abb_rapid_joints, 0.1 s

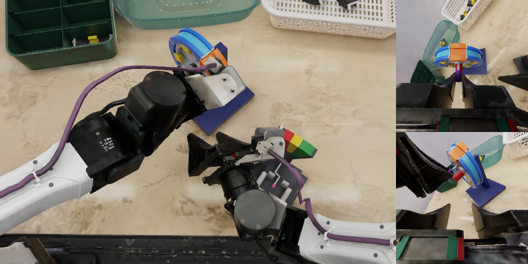R joints 70 83 23 55 52 36, 234 -10 151, 95 31 -7, 23 -82 -52, 60. L joints -50 81 59 -6 -17 25, 318 25 205, 76 -46 -46, -65 -59 -49, 14. Camera -2 -2 848, 33 1 -94, 1 -100 -1
T_ROB_R: MoveAbsJ [70.3,83.4,23.3,54.7,51.8,35.6], vmax, fine, tool0;
T_ROB_R: g_MoveTo 60.1;
T_ROB_L: MoveAbsJ [-50.3,80.9,58.9,-6.0,-17.4,24.7], vmax, fine, tool0;
T_ROB_L: g_MoveTo 14.3;

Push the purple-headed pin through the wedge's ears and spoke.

T_ROB_R: g_MoveTo 60.4;
T_ROB_L: MoveAbsJ [-50.4,81.8,59.9,-6.2,-17.7,24.8], vmax, fine, tool0;
T_ROB_L: g_MoveTo 0.0;
